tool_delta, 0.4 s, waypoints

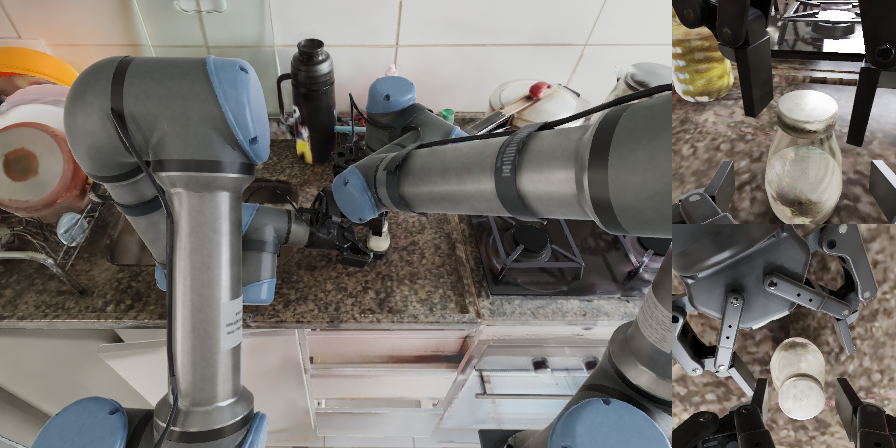R 85 678 578, 0 100 -1, 26 1 97, 47. L 87 733 579, 91 38 15, 16 0 -99, 87. Camera 758, -1 76 65, 100 1 0

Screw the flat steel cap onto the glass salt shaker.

R500500480500500500501 L493500482500500500501
